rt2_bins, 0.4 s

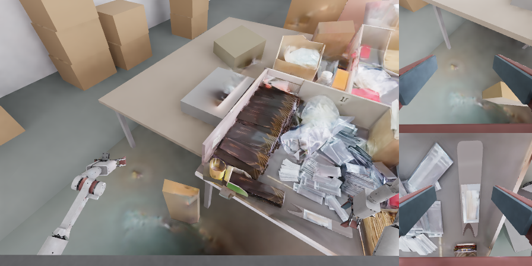R 393 -637 87, 0 0 -100, -89 46 0, 77. L 648 411 159, 75 3 -66, 3 -100 0, 78. Base. Camera 115 -2 955, 66 0 -75, 0 -100 0

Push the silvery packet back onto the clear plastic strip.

1 128 128 128 128 128 128 0 128 128 128 128 128 128 0 128 128 128
